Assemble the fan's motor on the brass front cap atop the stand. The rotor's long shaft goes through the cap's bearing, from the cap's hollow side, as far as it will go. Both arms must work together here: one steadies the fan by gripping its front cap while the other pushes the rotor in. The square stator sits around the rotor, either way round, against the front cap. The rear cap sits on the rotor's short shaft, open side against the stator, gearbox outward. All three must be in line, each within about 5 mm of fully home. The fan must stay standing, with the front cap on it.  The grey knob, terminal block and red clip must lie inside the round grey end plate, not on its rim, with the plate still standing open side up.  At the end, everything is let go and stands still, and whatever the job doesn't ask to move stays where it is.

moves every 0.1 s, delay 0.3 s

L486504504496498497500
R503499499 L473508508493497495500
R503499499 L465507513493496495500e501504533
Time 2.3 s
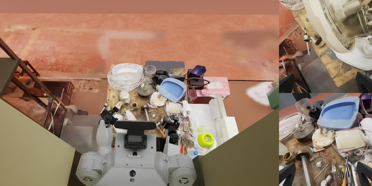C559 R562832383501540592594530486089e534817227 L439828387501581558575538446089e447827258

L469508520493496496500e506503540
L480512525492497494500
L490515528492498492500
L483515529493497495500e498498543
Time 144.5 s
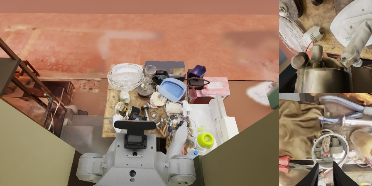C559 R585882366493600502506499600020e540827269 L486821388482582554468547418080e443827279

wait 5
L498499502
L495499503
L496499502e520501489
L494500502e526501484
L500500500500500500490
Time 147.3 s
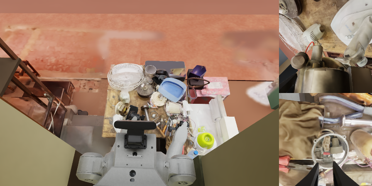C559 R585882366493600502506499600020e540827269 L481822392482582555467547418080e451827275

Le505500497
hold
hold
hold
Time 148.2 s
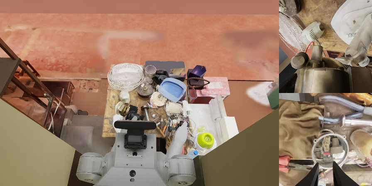C559 R585882366493600502506499600020e540827269 L480824393478581555467547418080e452827274

L495500503
L493500504501499501490
L492500504
L492500504
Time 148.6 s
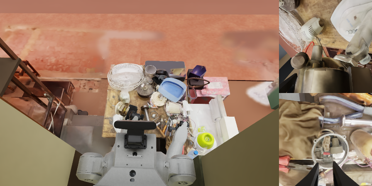C559 R585882366493600502506499600020e540827269 L479824394476580555468547418080e452827275

L494500504e503500500
L494500504e503500500
L494500504501499501490
L493501504
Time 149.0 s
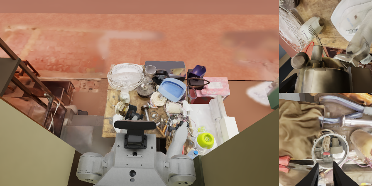C559 R585882366493600502506499600020e540827269 L477824395475580555469547417080e452827275

L493501504
L493500503
L495500503
L495500503
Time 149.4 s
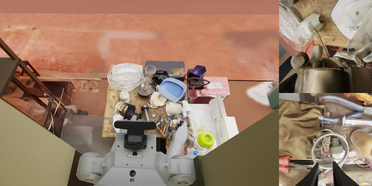C559 R585882366493600502506499600020e540827269 L474825396473579555470547417080e452827275

L495500504
L496499503
L497499503
L498499503
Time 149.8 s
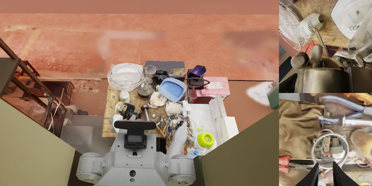C559 R585882366493600502506499600020e540827269 L473825396474580555470547417080e452827275

L498499502
L498499502
L498499503
L498499502
L499499502
L499499502
L498499501
L497498500
L497499500
L498499500
L498500500
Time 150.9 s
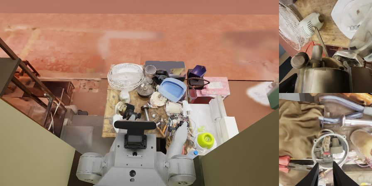C559 R585882366493600502506499600020e540827269 L472825397474579555470547417080e451827275

L498500500
L497500500
L497500501e505500498
L496500501e505500498
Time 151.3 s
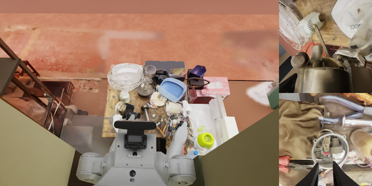C559 R585882366493600502506499600020e540827269 L472825397474579555470547417080e451827275

L496500500
L495500500
L497500500
L497499500
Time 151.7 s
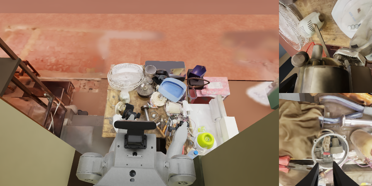C559 R585882366493600502506499600020e540827269 L471825397475580555469547417080e451827275

L497499500
L497500500
L498500500
L498499500
L497499500
L497500500500499501514
L498499500500499501511
L498499500500500501510
L503502497
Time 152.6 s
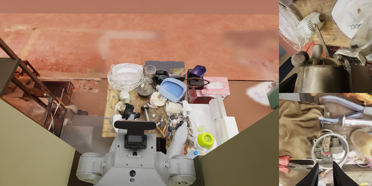C559 R585882366493600502506499600020e540827269 L471825397475579555469547417080e452827275

L503503497
L502502497
L501502498
L501494494
